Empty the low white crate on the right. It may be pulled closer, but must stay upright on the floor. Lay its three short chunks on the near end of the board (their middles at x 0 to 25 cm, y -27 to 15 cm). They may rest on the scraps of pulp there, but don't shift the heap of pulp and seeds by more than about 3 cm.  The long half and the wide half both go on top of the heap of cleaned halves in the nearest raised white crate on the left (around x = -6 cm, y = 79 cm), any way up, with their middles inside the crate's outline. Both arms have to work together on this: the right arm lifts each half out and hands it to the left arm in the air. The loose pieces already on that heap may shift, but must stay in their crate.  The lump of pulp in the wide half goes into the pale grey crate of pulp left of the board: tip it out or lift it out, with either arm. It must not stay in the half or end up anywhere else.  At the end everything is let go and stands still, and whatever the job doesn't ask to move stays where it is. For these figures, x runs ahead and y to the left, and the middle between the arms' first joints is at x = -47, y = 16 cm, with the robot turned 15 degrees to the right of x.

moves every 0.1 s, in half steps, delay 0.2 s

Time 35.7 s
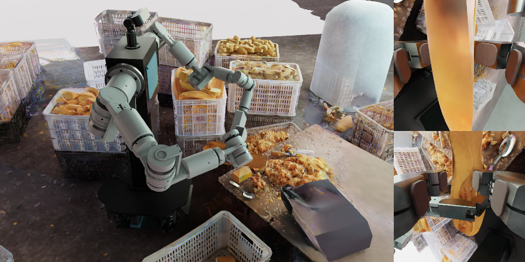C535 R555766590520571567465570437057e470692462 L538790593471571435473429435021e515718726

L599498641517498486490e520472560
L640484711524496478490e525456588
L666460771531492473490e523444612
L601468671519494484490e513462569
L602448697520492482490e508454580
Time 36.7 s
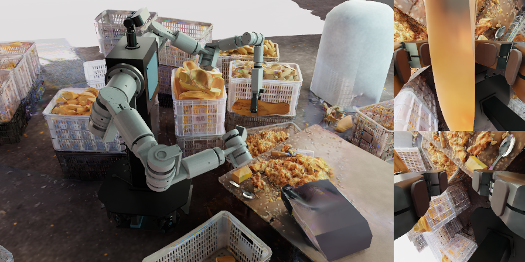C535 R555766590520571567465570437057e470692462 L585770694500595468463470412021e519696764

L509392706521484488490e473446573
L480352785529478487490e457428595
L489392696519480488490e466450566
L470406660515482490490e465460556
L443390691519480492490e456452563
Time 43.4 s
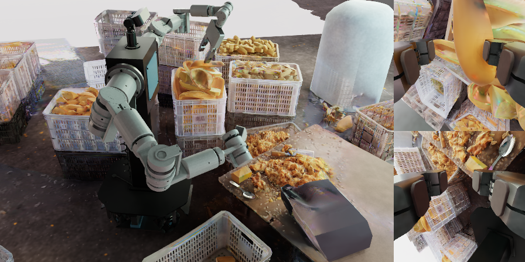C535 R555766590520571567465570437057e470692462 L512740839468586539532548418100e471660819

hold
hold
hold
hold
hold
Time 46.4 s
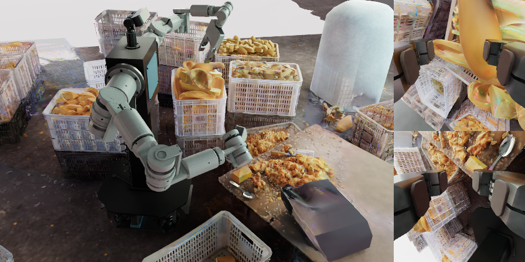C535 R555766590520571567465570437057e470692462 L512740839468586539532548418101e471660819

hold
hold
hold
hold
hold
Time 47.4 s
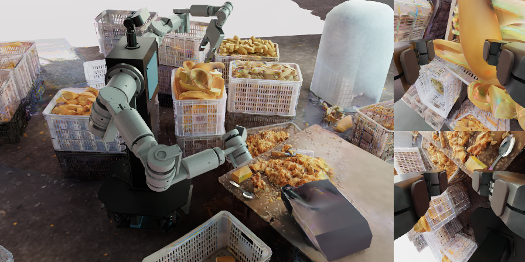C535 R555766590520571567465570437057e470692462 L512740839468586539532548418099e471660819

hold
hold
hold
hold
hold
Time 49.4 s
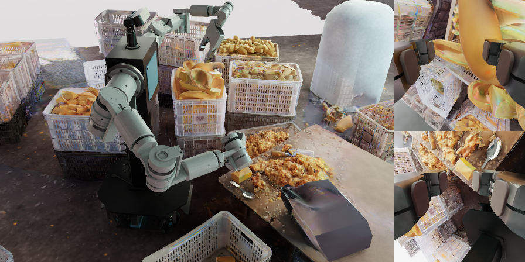C535 R552784581519579559466561429057e470695462 L512740839468586539532548418102e471660819

R428704366457492508500e493528507
R414702346453488509500e490530505
R404696325449484509500e491532507
R393684310449480509500e489534507
R388664300449476509500e486534505
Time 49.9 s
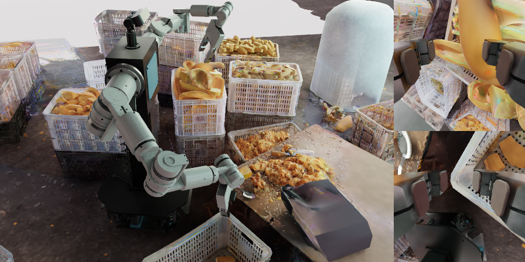C535 R534837542509597521471523407057e468702464 L512740839468586539532548418101e471660819

R392636300448472507500e487534507
R398612301450468507500e487534507
R409586312455468509500e487532507
R424562325456468506500e487530507
R438544345460466506500e487528507
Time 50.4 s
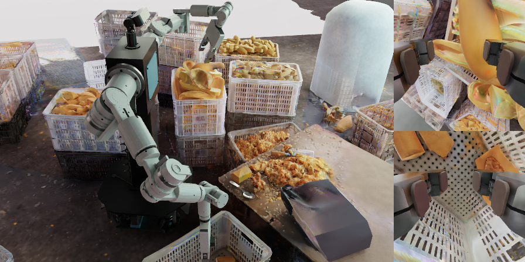C535 R508872488504597476496476403057e464710466 L512740839468586539532548418100e471660819

R453530370466468505500e489524507
R467518393474472505500e488518505
R476510420480478504500e490514503
R484506443484482504500e494512505
R491504471492490501500e496508502
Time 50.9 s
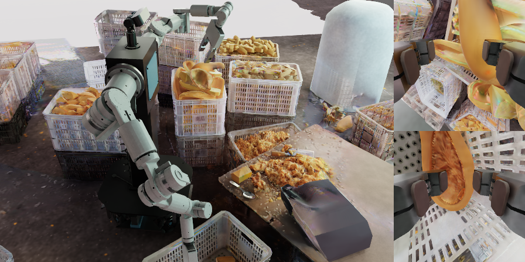C535 R497879455511586451523449417057e461716467 L512740839468586539532548418102e471660819

R497502490e498502500
hold
hold
hold
hold
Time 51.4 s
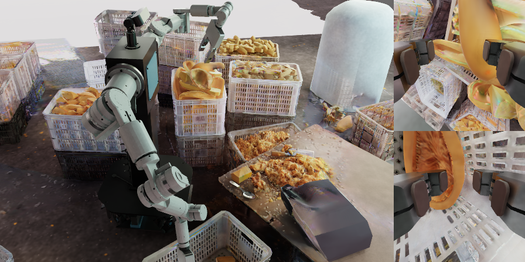C535 R496879451513584448527446420057e461717468 L512740839468586539532548418099e471660819

hold
hold
hold
hold
hold
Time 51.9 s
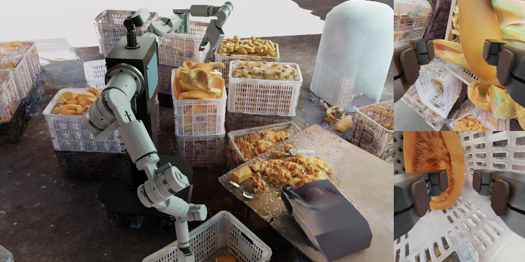C535 R496879451513584448526446420057e461717468 L512740839468586539532548418102e471660819

hold
hold
hold
hold
hold
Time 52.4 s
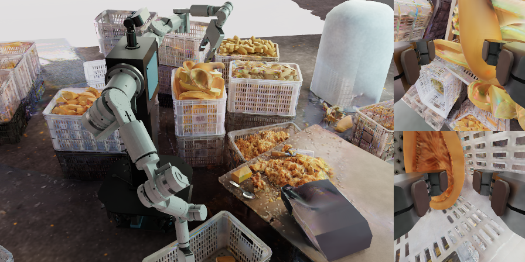C535 R496879451513584448526446420057e461717468 L512740839468586539532548418102e471660819

hold
hold
hold
hold
hold
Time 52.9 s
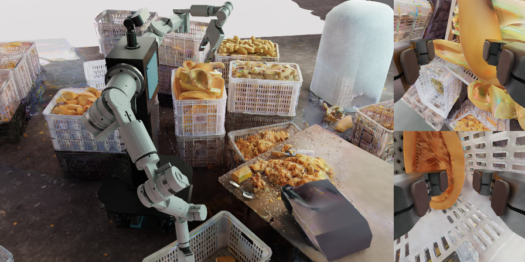C535 R496879451513584448526446420057e461717468 L512740839468586539532548418099e471660819

hold
hold
hold
hold
hold
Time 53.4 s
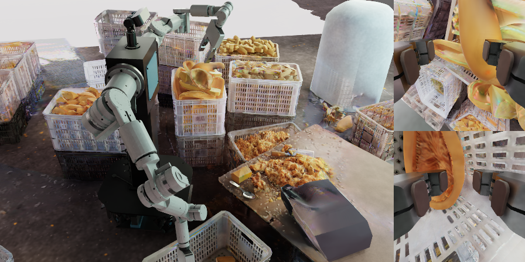C535 R496879451513584448526446420057e461717468 L512740839468586539532548418102e471660819

hold
hold
hold
hold
hold
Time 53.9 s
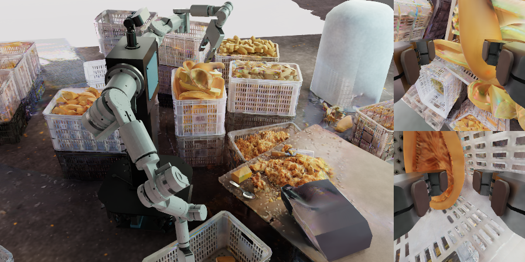C535 R496879451513584448526446420057e461717468 L512740839468586539532548418101e471660819

hold
hold
hold
hold
hold
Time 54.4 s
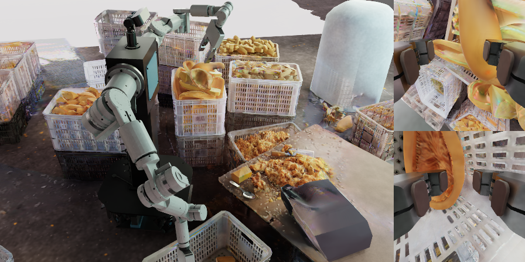C535 R496879451513584448526446420057e461717468 L512740839468586539532548418100e471660819

hold
hold
hold
hold
hold
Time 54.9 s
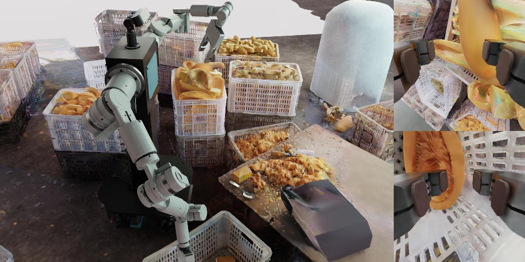C535 R496879451513584448526446420057e461717468 L512740839468586539532548418102e471660819

hold
hold
hold
hold
hold
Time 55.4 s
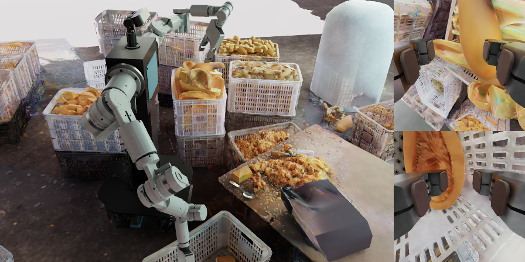C535 R496879451513584448526446420057e461717468 L512740839468586539532548418099e471660819

hold
hold
hold
hold
R500506496
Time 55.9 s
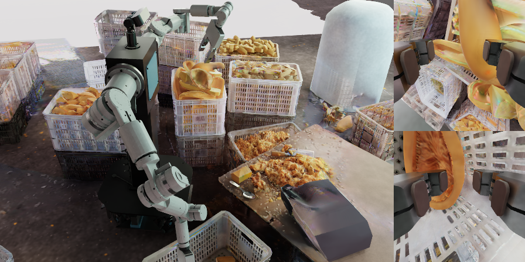C535 R496879451513584448526446420057e461717468 L512740839468586539532548418102e471660819

R497514492498498500500
R497520490496498500500
R497522492496498500500
R497522492
R497522490498498500500
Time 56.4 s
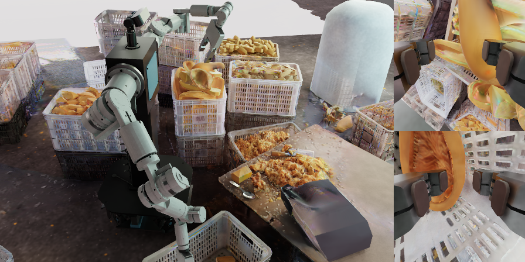C535 R495883449514583446528445421057e461720470 L512740839468586539532548418102e471660819

R499522488
R503522488
R505522487
R503522486
R503518488
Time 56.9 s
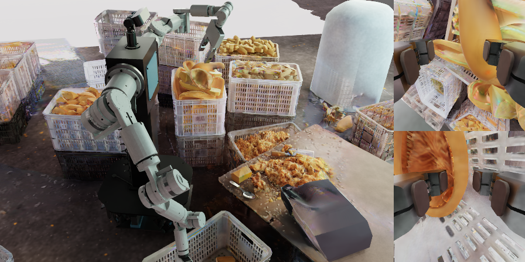C535 R496889446514583446528444422057e460724473 L512740839468586539532548418099e471660819

R501516490
R500510498500500500470
R496502504500500500470
R495500507498498500493
R495500511500500500491
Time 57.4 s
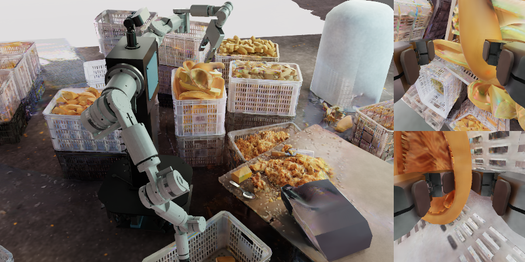C535 R496892445514583446528444422023e460726475 L512740839468586539532548418102e471660819

R493502515500500502496
R493500515
R494500517500498500494
R496500519
R496498517502500502500
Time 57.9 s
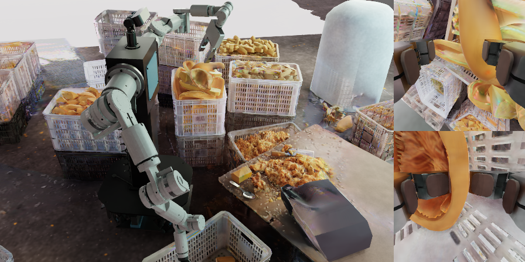C535 R494892447514582445528444422004e460727476 L512740839468586539532548418101e471660819

R495496515
R497492510504500504497
R499492510507500505497
R501486506507502505497
R499484506509502507497
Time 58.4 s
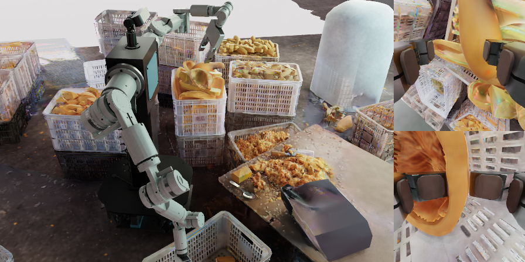C535 R492892452511585448530447420004e460724474 L512740839468586539532548418100e471660819

R500478504511500507497
R502474504511500507497
R502476504509500507497
R500478502509500507497
R500488500504500504497
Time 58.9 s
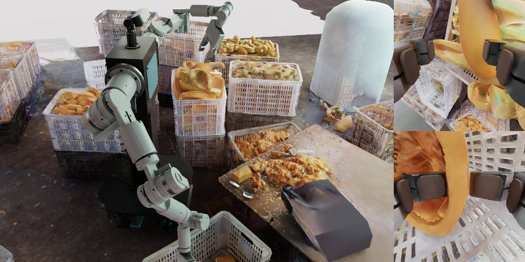C535 R492886454505590456534457416004e460717468 L512740839468586539532548418102e471660819

R504496496
hold
hold
hold
hold
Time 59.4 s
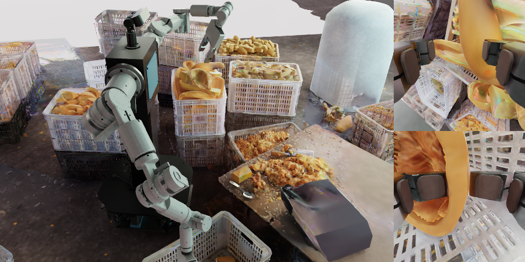C535 R491885454503591458534459415004e460715466 L512740839468586539532548418101e471660819

hold
hold
hold
hold
hold
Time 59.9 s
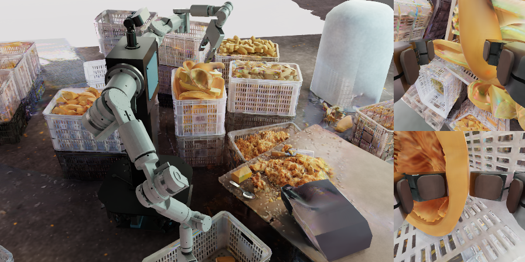C535 R491885454503591458534459415004e460715466 L512740839468586539532548418101e471660819

hold
hold
hold
hold
hold
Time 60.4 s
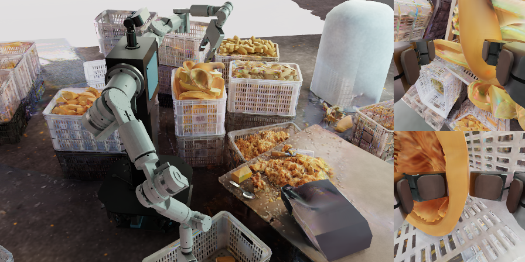C535 R491885454503591458534459415004e460715466 L512740839468586539532548418102e471660819

hold
hold
hold
hold
hold
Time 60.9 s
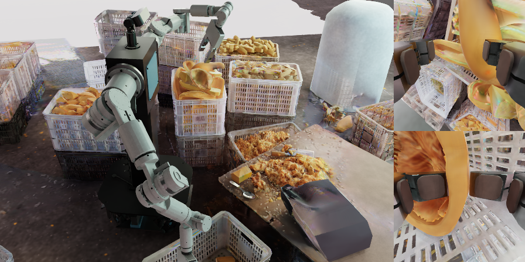C535 R491885454503591458534459415004e460715466 L512740839468586539532548418100e471660819

hold
hold
hold
hold
hold
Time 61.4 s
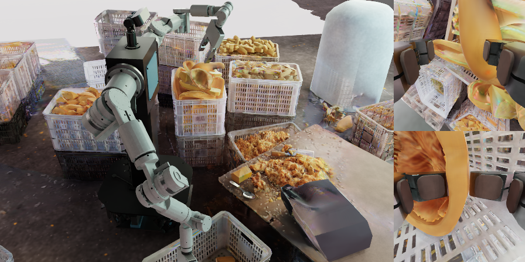C535 R491885454503591458534459415004e460715466 L512740839468586539532548418101e471660819

hold
hold
hold
hold
hold
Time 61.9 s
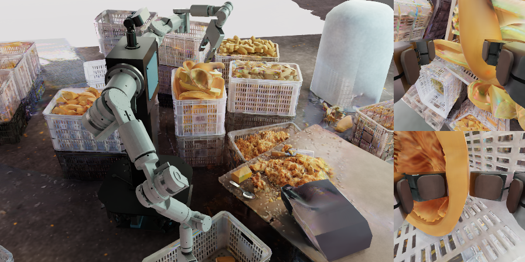C535 R491885454503591458534459415004e460715466 L512740839468586539532548418102e471660819

hold
hold
hold
hold
hold
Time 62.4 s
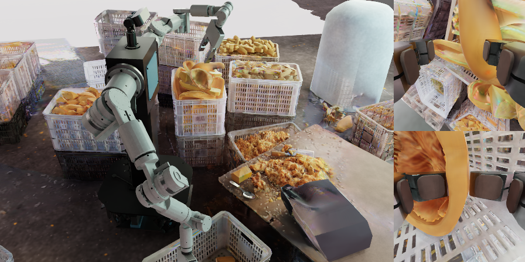C535 R491885454503591458534459415004e460715466 L512740839468586539532548418099e471660819

hold
hold
hold
hold
hold
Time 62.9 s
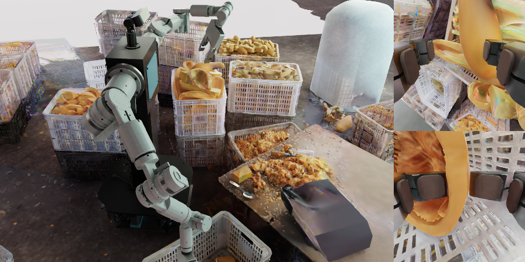C535 R491885454503591458534459415004e460715466 L512740839468586539532548418102e471660819

hold
hold
hold
hold
hold
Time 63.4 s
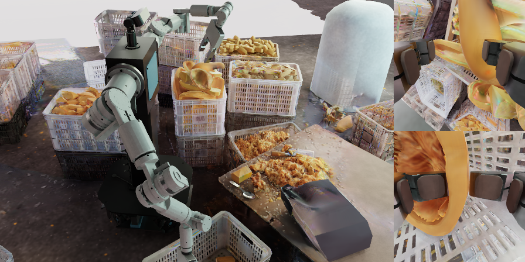C535 R491885454503591458534459415004e460715466 L512740839468586539532548418102e471660819

hold
hold
hold
hold
hold
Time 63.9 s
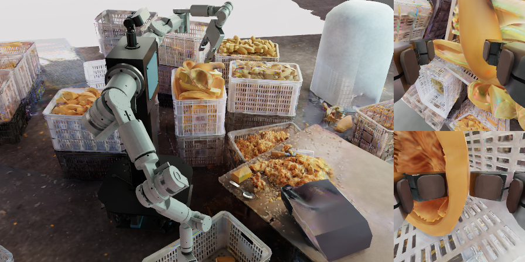C535 R491885454503591458534459415004e460715466 L512740839468586539532548418099e471660819

hold
hold
hold
hold
hold
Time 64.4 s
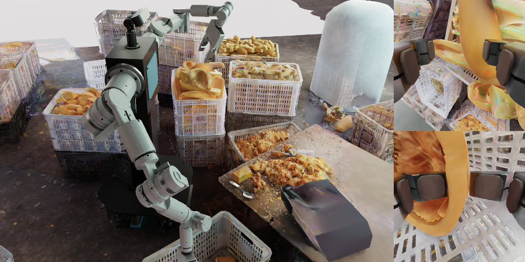C535 R491885454503591458534459415004e460715466 L512740839468586539532548418102e471660819

hold
hold
hold
hold
hold
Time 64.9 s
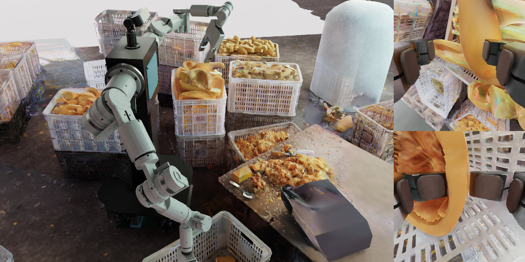C535 R491885454503591458534459415004e460715466 L512740839468586539532548418100e471660819

hold
hold
hold
hold
hold
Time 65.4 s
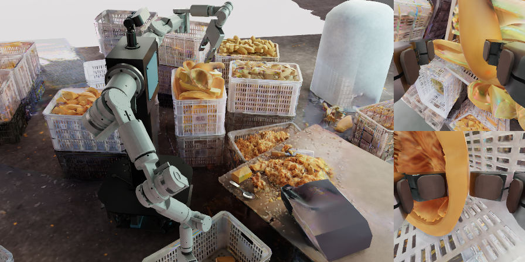C535 R491885454503591458534459415004e460715466 L512740839468586539532548418101e471660819

hold
hold
hold
hold
hold
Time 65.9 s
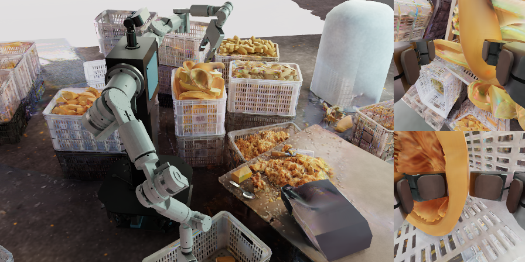C535 R491885454503591458534459415004e460715466 L512740839468586539532548418102e471660819

hold
hold
hold
hold
hold
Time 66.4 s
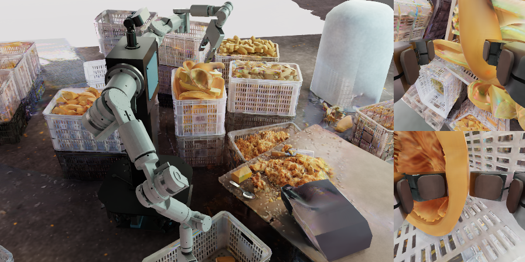C535 R491885454503591458534459415004e460715466 L512740839468586539532548418099e471660819

hold
hold
hold
hold
hold
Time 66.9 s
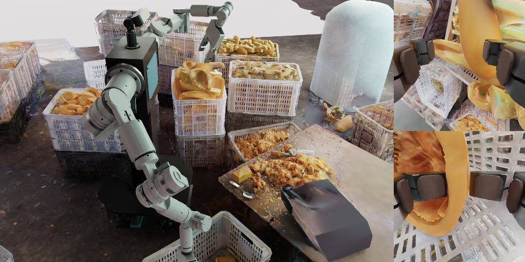C535 R491885454503591458534459415004e460715466 L512740839468586539532548418102e471660819

hold
hold
hold
hold
hold
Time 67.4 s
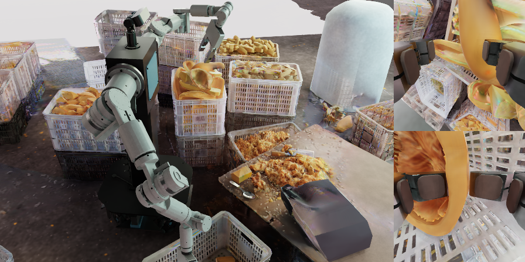C535 R491885454503591458534459415004e460715466 L512740839468586539532548418100e471660819

hold
hold
hold
hold
hold
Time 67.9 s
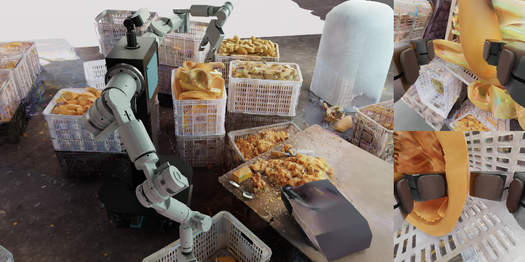C535 R491885454503591458534459415004e460715466 L512740839468586539532548418100e471660819

hold
hold
hold
hold
hold
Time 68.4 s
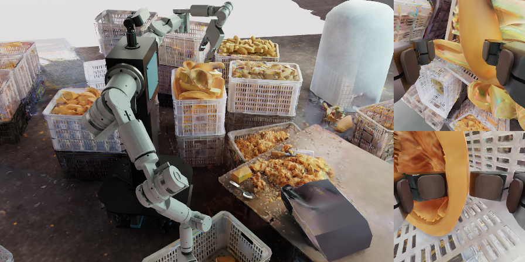C535 R491885454503591458534459415004e460715466 L512740839468586539532548418102e471660819

hold
hold
hold
hold
hold
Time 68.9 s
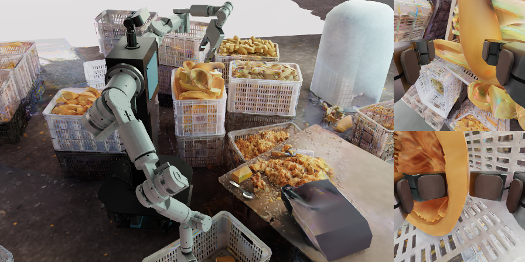C535 R491885454503591458534459415004e460715466 L512740839468586539532548418100e471660819

hold
hold
hold
hold
hold
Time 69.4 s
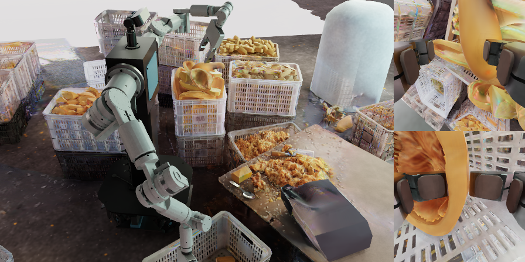C535 R491885454503591458534459415004e460715466 L512740839468586539532548418100e471660819

hold
hold
hold
hold
hold
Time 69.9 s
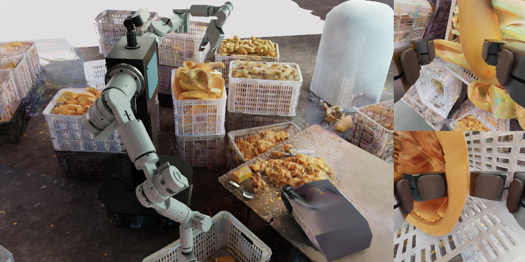C535 R491885454503591458534459415004e460715466 L512740839468586539532548418102e471660819

hold
hold
hold
hold
R516486517502502500497e506490497
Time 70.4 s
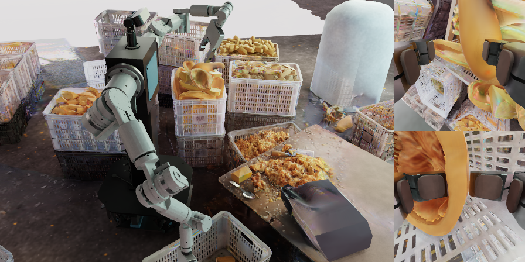C535 R491885454503591458534459415004e461714466 L512740839468586539532548418100e471660819

R556446559508504499497e519468492
R603390610516504496497e533438487
R630338650524500496497e541412484
R623298669526492497497e538398482
R597278663524484498497e531396485
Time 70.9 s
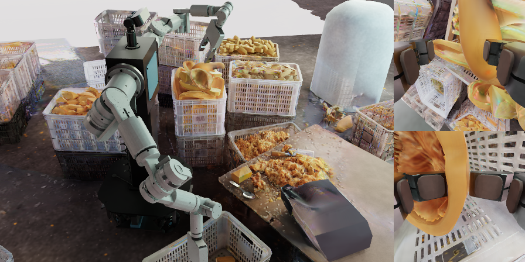C535 R508864475503595468533469411004e466704464 L512740839468586539532548418101e471660819

R562288640520480498497e521404488
R530326601512480501497e513422493
R514390559506484499497e508452497
R508456521502494498497e500480496
R500492504
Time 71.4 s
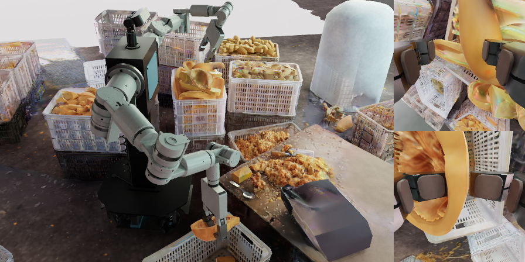C535 R521817507506598483547482413004e471684461 L512740839468586539532548418102e471660819

hold
hold
hold
hold
hold
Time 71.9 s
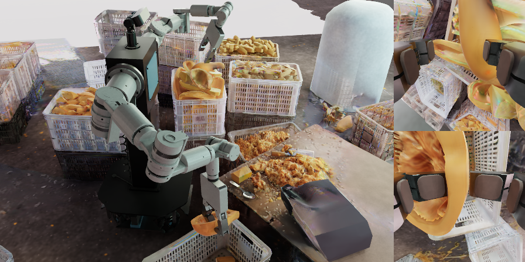C535 R521816507506598483547482414004e472682461 L512740839468586539532548418099e471660819

hold
hold
hold
hold
hold
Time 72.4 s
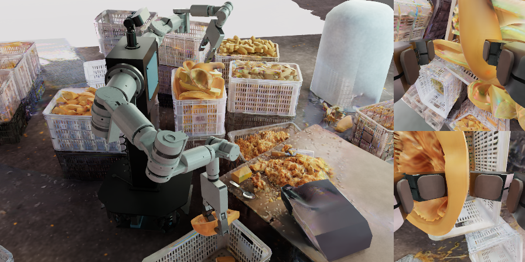C535 R521816507506598483547482414004e472682461 L512740839468586539532548418102e471660819

hold
hold
hold
hold
hold
